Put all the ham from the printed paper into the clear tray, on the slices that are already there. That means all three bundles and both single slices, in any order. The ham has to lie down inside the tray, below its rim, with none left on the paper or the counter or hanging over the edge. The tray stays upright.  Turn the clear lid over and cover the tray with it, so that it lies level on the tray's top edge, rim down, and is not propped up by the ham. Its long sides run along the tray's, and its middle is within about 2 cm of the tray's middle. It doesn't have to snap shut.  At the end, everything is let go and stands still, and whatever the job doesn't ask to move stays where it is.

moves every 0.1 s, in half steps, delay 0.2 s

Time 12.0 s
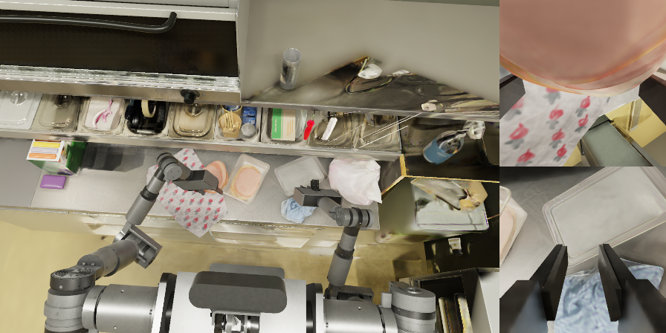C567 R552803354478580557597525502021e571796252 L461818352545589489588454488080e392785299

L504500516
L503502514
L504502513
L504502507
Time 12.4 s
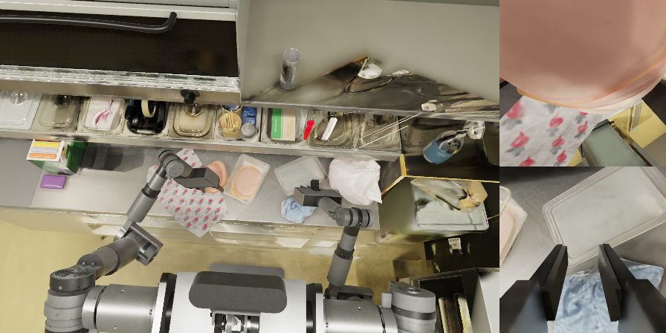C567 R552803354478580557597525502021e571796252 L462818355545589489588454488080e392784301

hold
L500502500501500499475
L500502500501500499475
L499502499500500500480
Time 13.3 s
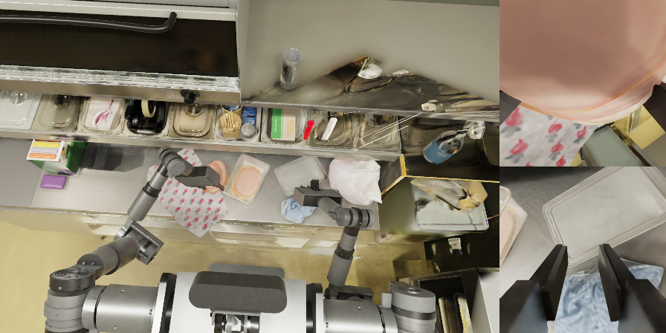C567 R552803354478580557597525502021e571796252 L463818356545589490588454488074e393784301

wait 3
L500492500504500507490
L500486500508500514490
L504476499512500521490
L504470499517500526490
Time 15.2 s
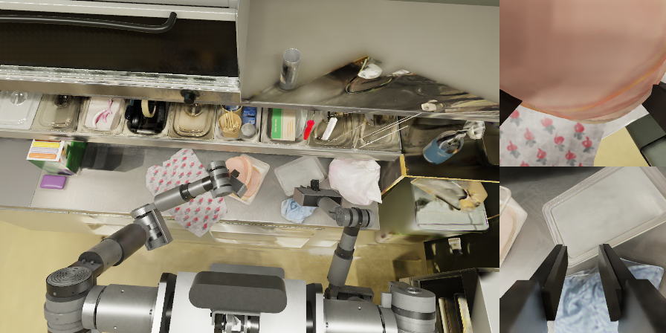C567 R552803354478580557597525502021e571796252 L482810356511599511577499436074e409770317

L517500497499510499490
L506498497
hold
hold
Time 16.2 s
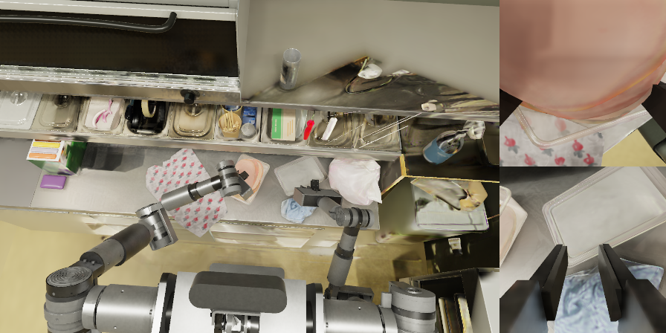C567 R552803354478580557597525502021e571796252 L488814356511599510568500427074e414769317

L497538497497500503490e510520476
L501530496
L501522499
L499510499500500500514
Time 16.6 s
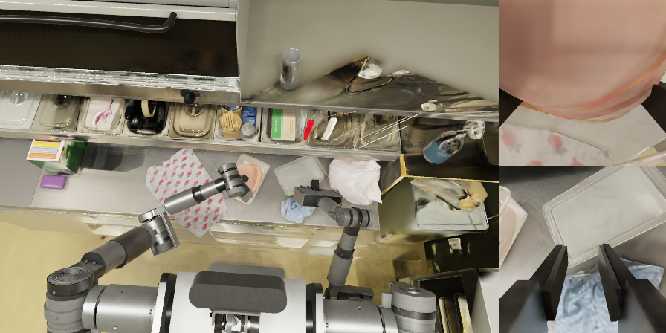C567 R552803354478580557597525502021e571796252 L487823356508599508568500427074e415772314

L499504499500500500505
hold
hold
hold
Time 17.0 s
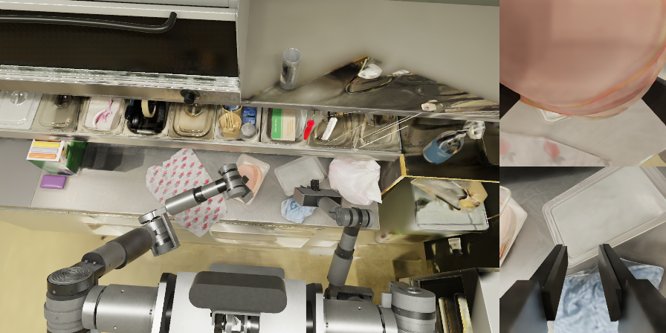C567 R552803354478580557597525502021e571796252 L487825356508599507568500427080e415773313

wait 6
R503504503497508500500 L500494500
R506508506496518501500 L500488500
R508516511493538504500 L500476500
R514526514490554507500e473494504 L500466500
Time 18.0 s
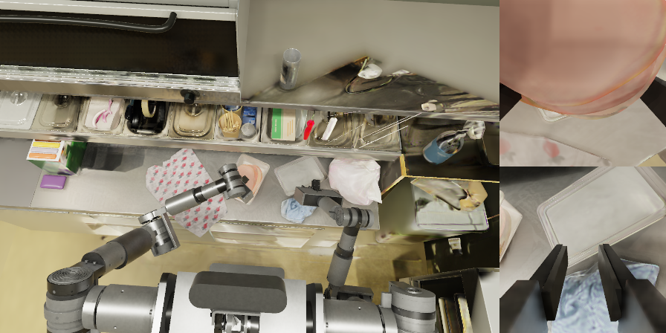C567 R553804354481580557597525497021e570796252 L487825356508599507568500427079e415773313

R510528516489562508500e474492514 L503456500
R519530520489566505500 L503452500
R512532521489566508500 L503454500
R510534519487566510500e467478546 L501460501
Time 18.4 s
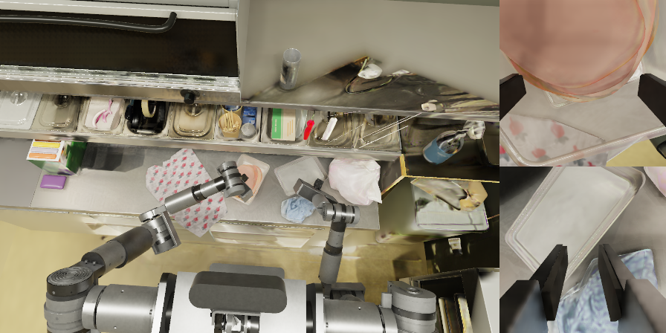C567 R558810357502584554585527455020e563794254 L487818355508599507568500427079e416771314

R508538520489560508500e492484552 L501472501
R517542523491552503500 L501482501
R511538514494532503500 L501490501
R501530510497514503500e528504523 L503496500
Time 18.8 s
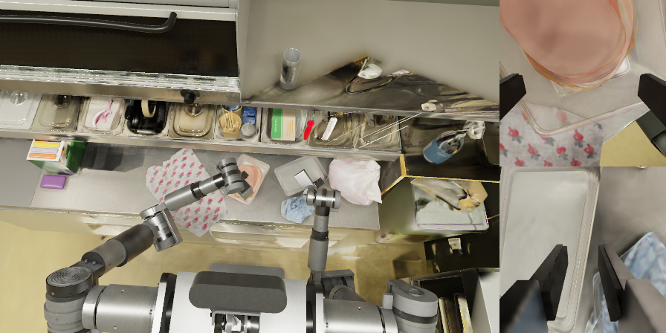C567 R561818361520589541552525419020e557790261 L487811355508599507568500427079e417769316

R501516504499506501500e534508518
R510502504
hold
hold
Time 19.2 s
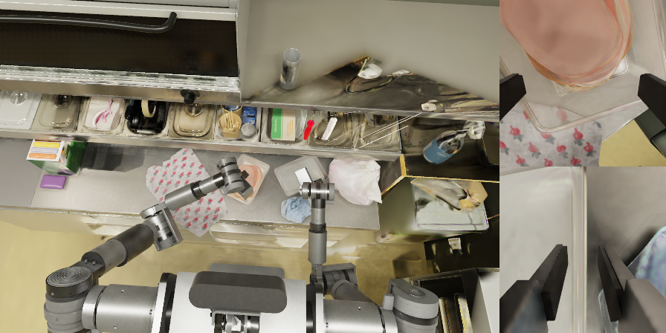C567 R562824363523590536542524413020e559790265 L487810355508599508568500427079e418768316

hold
R500506500
R500512500
R500514500500502500500e531508509
R500516500e539510512
R508512503
R504510501
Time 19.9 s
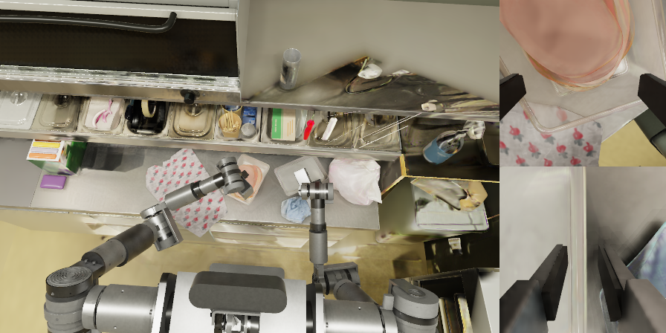C567 R561826362523590536541524412020e562790265 L487810355508599508568500427079e418768316

R500506500e524504510
Re529504513
R507502502500500497479
R504504501499500499479
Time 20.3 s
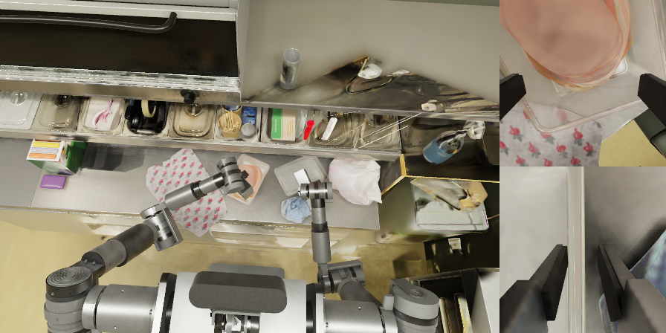C567 R562827363523590536541524412020e566791267 L487810355508599508568500427079e418768316

hold
Re511502503
Re511502503
hold
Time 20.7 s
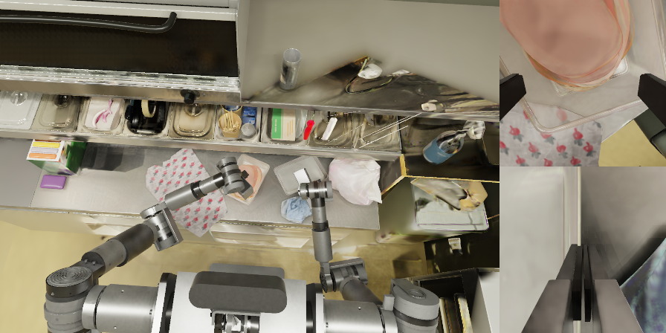C567 R562827363524590536542524412001e568792268 L487810355508599508568500427079e418768316

hold
hold
R497490497 L503494500506506497460
R492478494 L507486499510512493460
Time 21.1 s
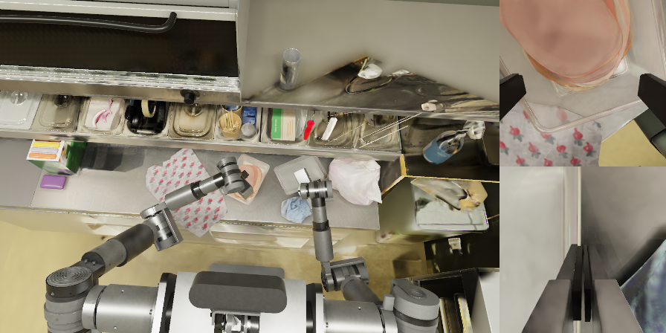C567 R562827363524590536542524412001e569792268 L487810355508599508568500427079e417768316

R485452490501502501500 L516472496521526485477
R476428487e497488531 L523460495533538479493
R468420475498508510500e492482538 L528456492548554481500
R467420468497514514500 L536454491560564484500e438542468
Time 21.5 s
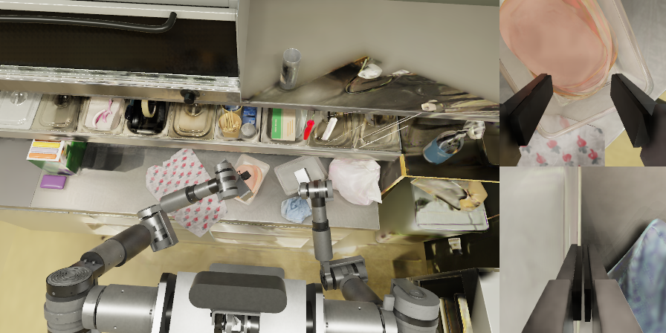C567 R561821361524591535540523411001e567791270 L491804355519597518557504418039e413771315

R460430450493526524500 L534466486567566494500e460564436
R450436434488534531500 L537478481569562500500
R454450438488532531500e470480518 L537486478571560504500
R460460450491526528500e484486515 L537494475571558507500e481584357
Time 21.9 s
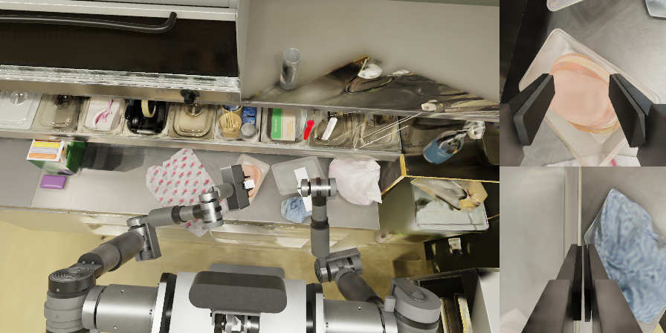C567 R554806351517595526524522405001e562787275 L499794355542578546516544411037e403780307

R481474469495518515500 L536498477572556508500e457558383
R486484480497510508500 L533500479571554510500
R490492490497504506500 L524502485562546510500
R496498499e518502510 L519502490554540509500e434498492
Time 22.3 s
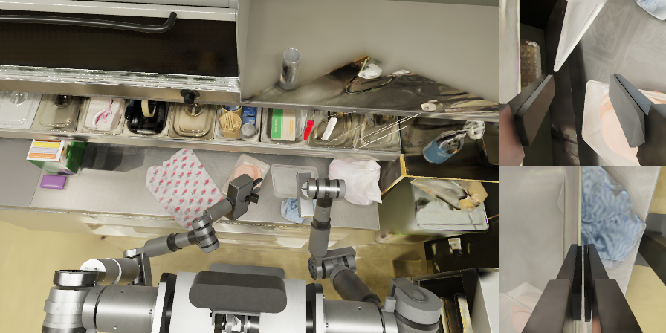C567 R547799341506598519504518402001e558784277 L509789352564549559481585451037e397794284

Re525504512 L511504495535526508500e462500489
R506500503 L504504499521514505500
L503500497510508502500
L497504500e500504492
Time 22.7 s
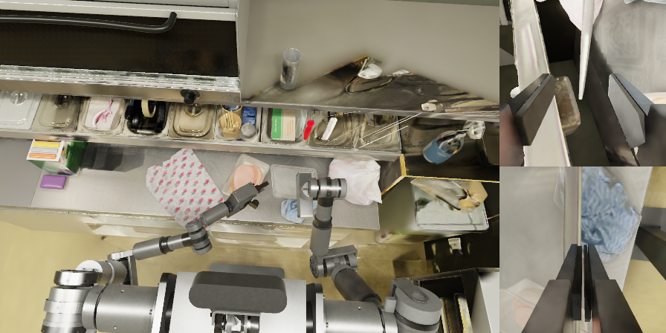C567 R546799340503598518501518402001e559784279 L513787350577532555469594489037e385794282

Le506506489
hold
hold
hold
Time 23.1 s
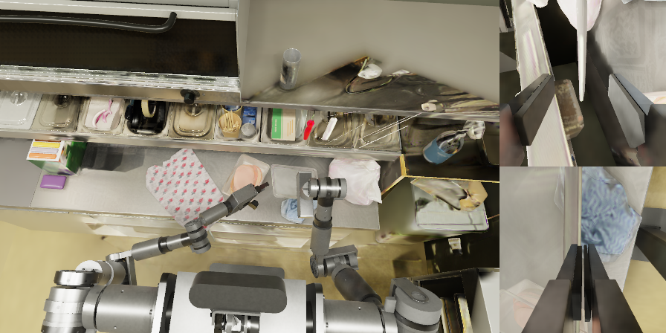C567 R546799340504598518502518402001e559784279 L513788350578531555467594493037e384794281

hold
L508504509
L515506516
L524510524500502500487e534506492
L531512532500504500487e541506491
L528508526499502499495
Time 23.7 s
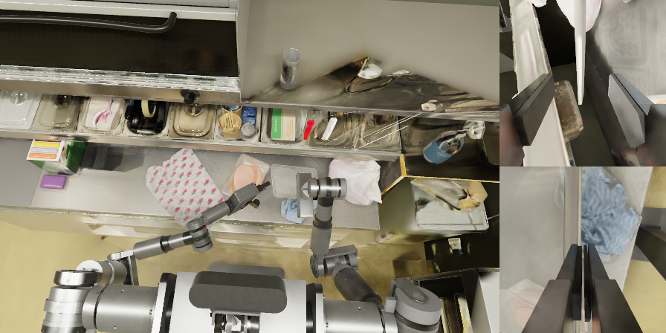C567 R546799340504598518502518402001e559784279 L515789352578531554467594493033e386794282

L524506519
L520506514e536506482
L518506513e539510474
L511502506497498497475
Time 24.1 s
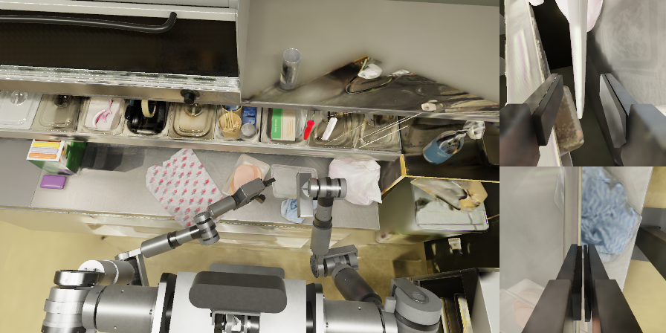C567 R546799340504598518502518402001e559784279 L520791357579531553467594494025e392795281

L504500501499498499475
L501500499500500500492
L500500500500500500493
L499500501500500500493
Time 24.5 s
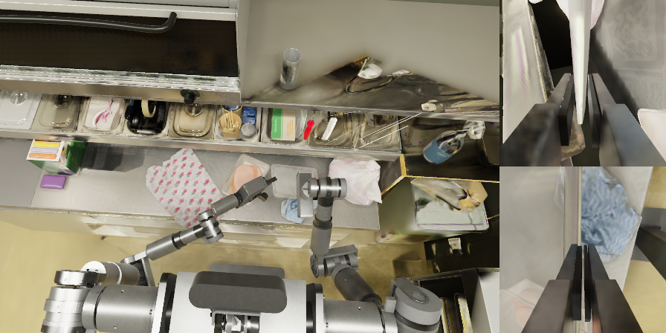C567 R546799340504598518501518402001e559784279 L522792358579531553467594493008e397796278

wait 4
R500500500500500500519
R500500500500500500519
R500500500500500500508
hold
hold
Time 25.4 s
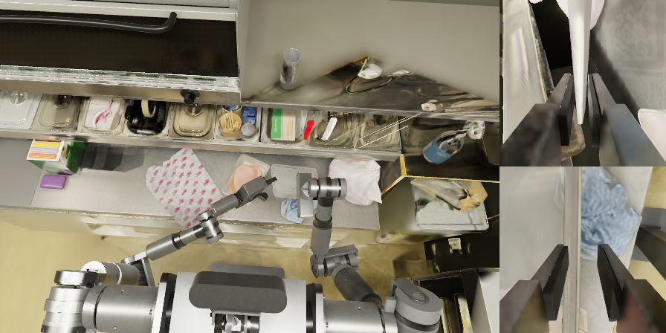C567 R546799340504598518501518402019e559784279 L522792358579531553468594493008e397796278

hold
R506488492
R510476485
R526470475504478490500
R539470465507456482500 Le517508475
R546478464509450478500 L493498496494498497493e520510466
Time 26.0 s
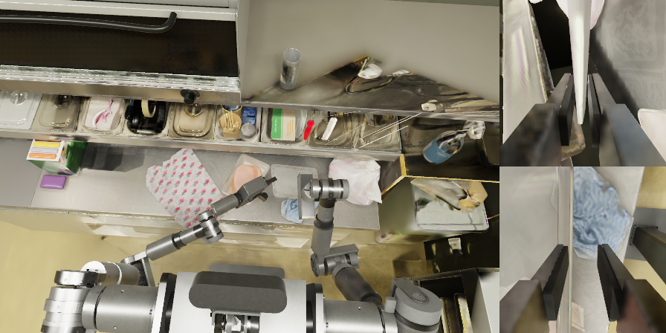C567 R548796337504598518505517402019e561784280 L522792358579531553468594493008e397796278

R547484465510450476500 L486496491485494493493
R536490477509464483500 L466498485470490490493
R521494485504478490500 L452494479456486487493
R509498492501490496500e488504484 L445492478437482483493
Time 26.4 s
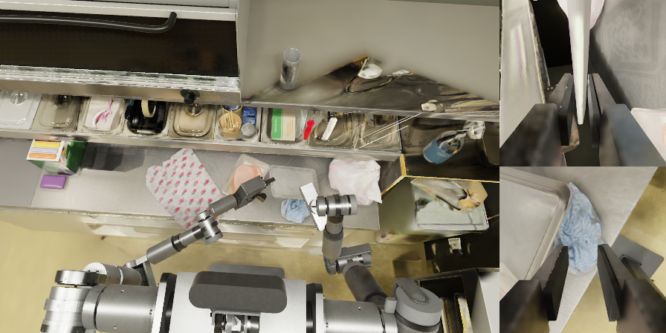C567 R556790331511596527542520412019e571786281 L520792357578533553471594484008e399797274

L445492475421482479493e524498499
L452486479416484479493
L458488485414486480493
L463486491414486480493e499480559
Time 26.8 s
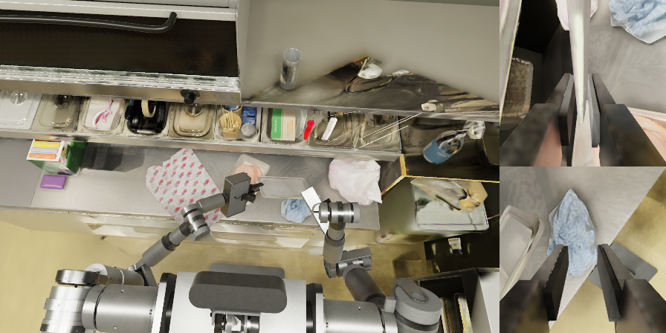C567 R558790329512595529549520415019e571788279 L508793351577549541487574434008e401797272

L463490491413486479493e485478562
Re483500491 L462498495414486483493
Re480500488 L465502495413486481493
R497500497 L470504495413484479493e488488525
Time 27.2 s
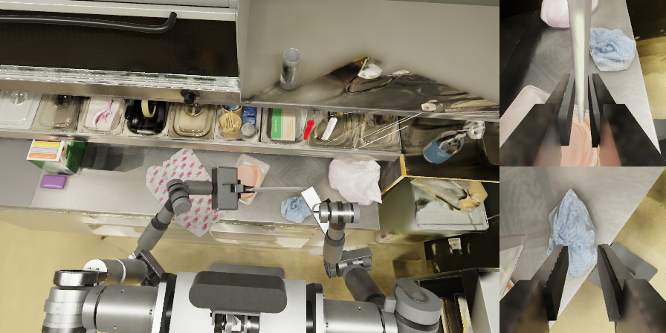C567 R558790329512595529549520415019e571788279 L501792347582556512504516401008e402794282

L473510495413484481493e480492519
L472520497411486483493
L475520500411484483493
L477522500411478480493
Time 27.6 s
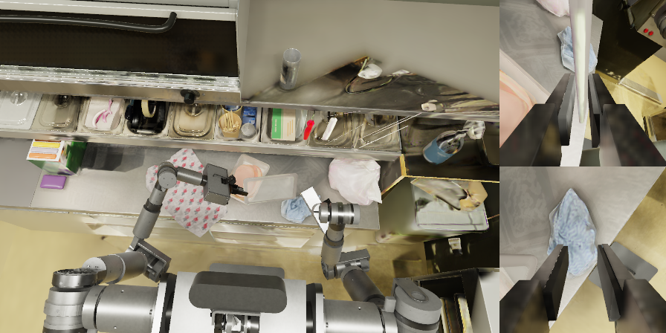C567 R558790329512595529549520415019e569788278 L495794345589545487514448415008e400792286

Re482500490 L479522498414474477493e489514466
Re479500490 L480522500423462475493e490528421
R496502499 L476526501428448478493
L480518500449430479493
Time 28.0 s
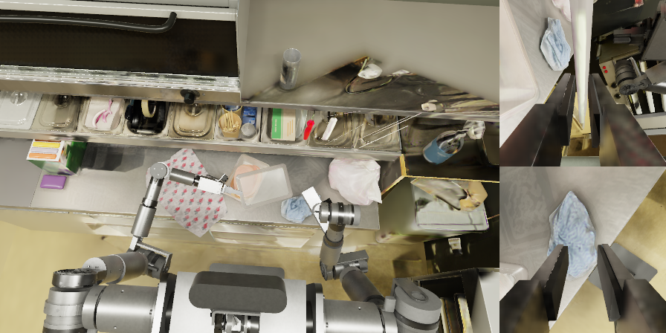C567 R558790329512595529549520415019e568788277 L490798346597520483514406469008e401793280

L486512503472416485493
L490506496485422490493e572494292
L493500493490432493493e571472323
L496504487494456497493
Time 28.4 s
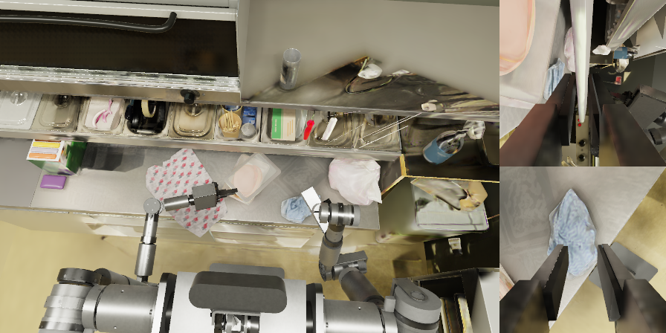C567 R558790329512595529549520415019e567788276 L486801350595508532506400507008e411798248

Re485498493 L499500490496472496493
Re485498493 L499500496499488499493e505492468
L500500494e483502488
L499502496
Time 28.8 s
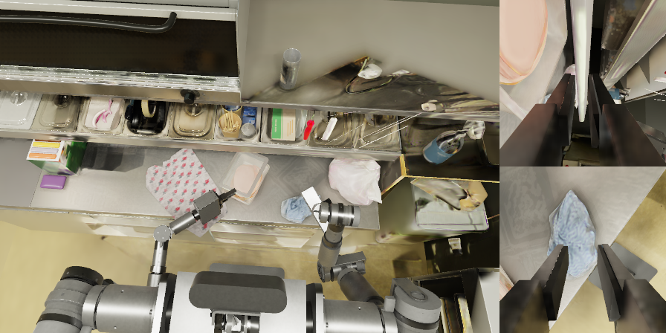C567 R558790329512595529549520415019e565788276 L485801349581509558501401513008e422793225

hold
hold
L496510499
L496520499503500503493
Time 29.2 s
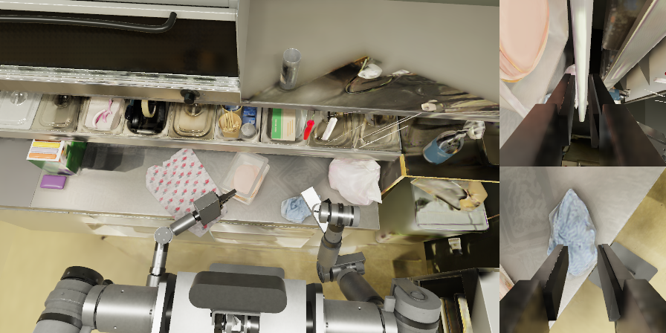C567 R558790329512595529549520415019e565788275 L485802349581509558501401514008e419794224

L499526499e446514502
L499526499e431516503
L500526492
L500520494
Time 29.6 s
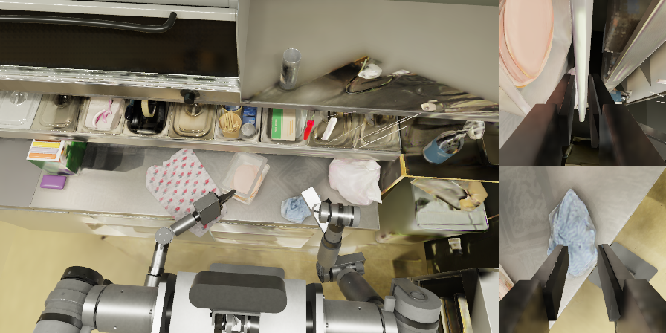C567 R558790329512595529549520415019e565788275 L484805349580509559502401512008e414795225

L504510490e456506498
L507504485e448506495
L512506478
L509504483
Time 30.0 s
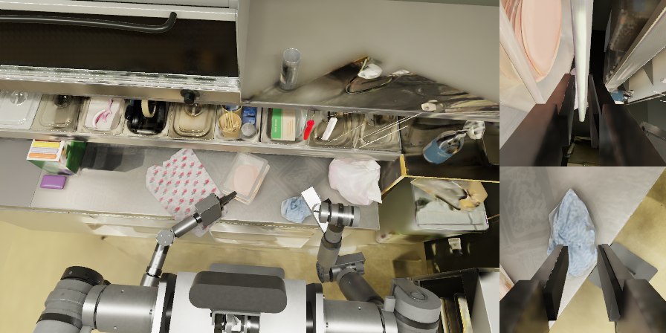C567 R558790329512595529549520415019e565788275 L485808348581509558502401512008e406796225

L503500492e477502497
Le476502501
L500502497
hold
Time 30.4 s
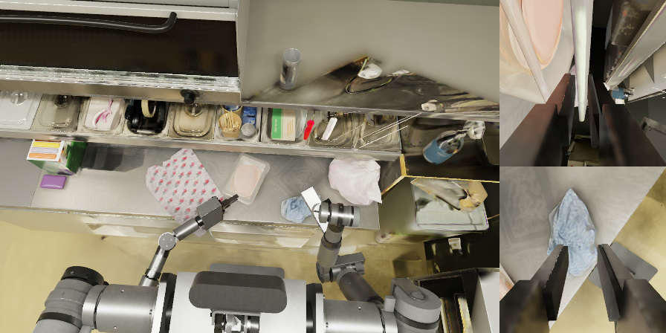C567 R558790329512595529549520415019e565788275 L486808345581509558502401512008e402796224

hold
hold
hold
L499500499500500500515
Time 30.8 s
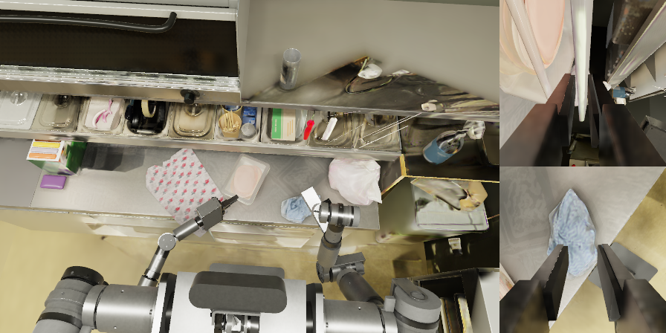C567 R558790329512595529549520415019e565788275 L486808345581509558502401512008e401797224

L500500497500500500515
L496500490500500500506
L492500486e459500495
L490502479e449500491
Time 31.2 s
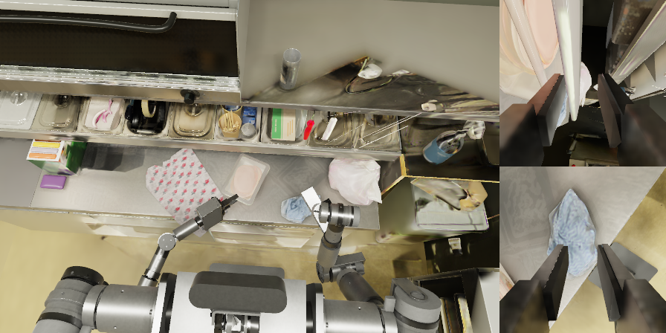C567 R558790329512595529549520415019e565788275 L486808345581509558502401512022e400797224

L489504472
L485496479501504504528
L480488486503508506528
L469474494506516509510e439504531
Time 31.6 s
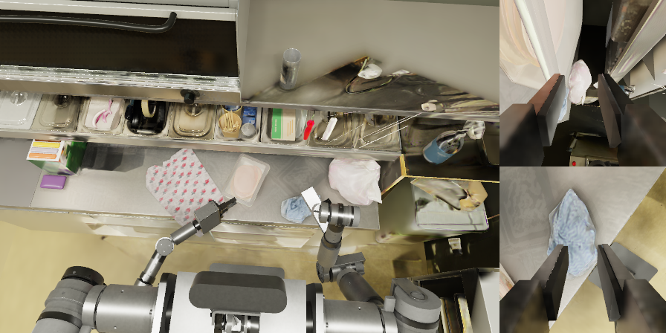C567 R558790329512595529549520415019e565788275 L484808341581509558503401512031e393796223

L462466498507522513500e420506552
L467470504507518510500
L479480504506510506500
L490492501501504504500
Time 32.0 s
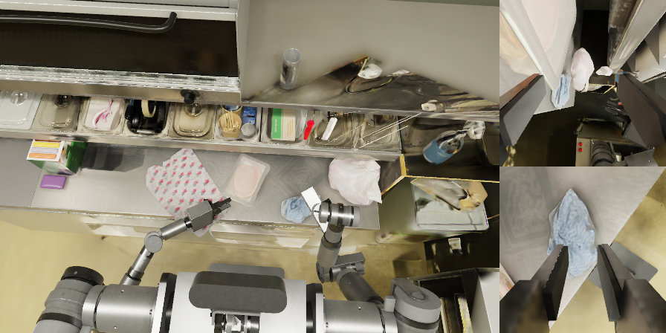C567 R558790329512595529549520415019e565788275 L479802339587512548510401508050e383797227

hold
hold
hold
hold
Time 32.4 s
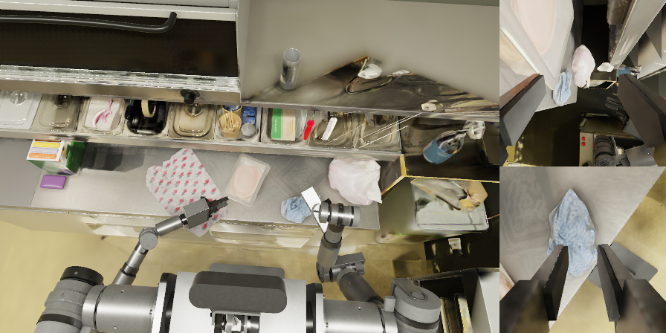C567 R558790329512595529549520415019e565788275 L477801339588514545512401507050e379797231

hold
hold
hold
hold
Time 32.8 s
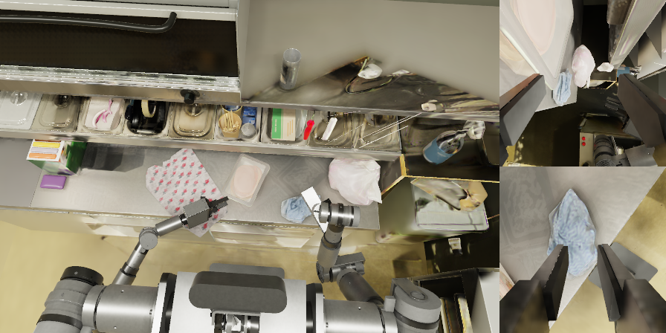C567 R558790329512595529549520415019e565788275 L477801339588514545512401507050e379797231

hold
hold
hold
hold
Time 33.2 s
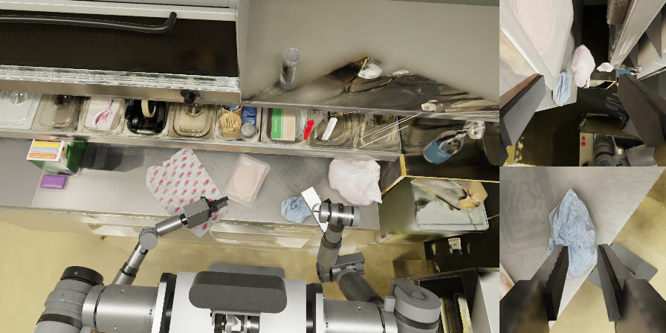C567 R558790329512595529549520415019e565788275 L477801339588514545512401507050e379797231

hold
hold
hold
hold
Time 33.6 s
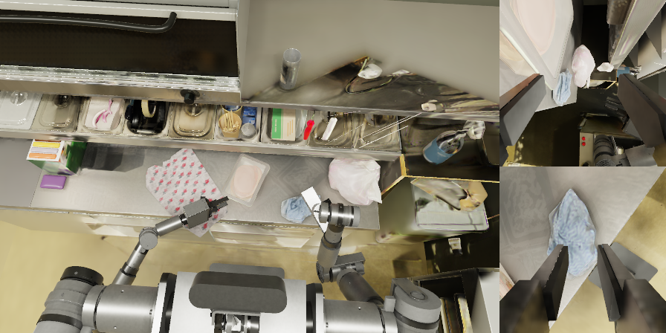C567 R558790329512595529549520415019e565788275 L477801339588514545512401507050e379797231

done
